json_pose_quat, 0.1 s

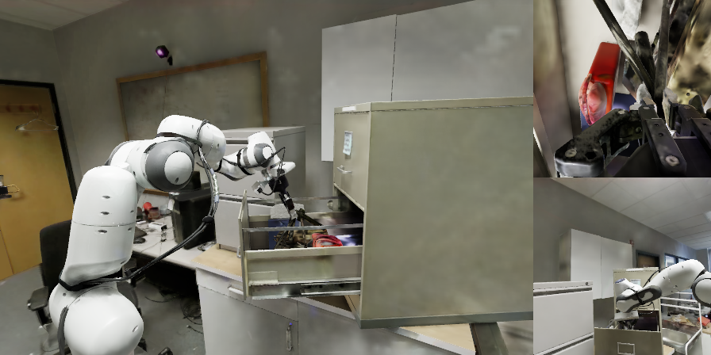R 684 -102 362, 16 -37 -92, 76 64 -13, 17. Camera -180 -550 739, 82 53 -22, 54 -84 -4
{"arm": {"position": [0.684, -0.102, 0.362], "rotation": [0.149, 0.402, 0.893, -0.138], "gripper": 0.017}}

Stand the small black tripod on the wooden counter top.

{"arm": {"position": [0.685, -0.103, 0.384], "rotation": [0.147, 0.403, 0.893, -0.138], "gripper": 0.000}}
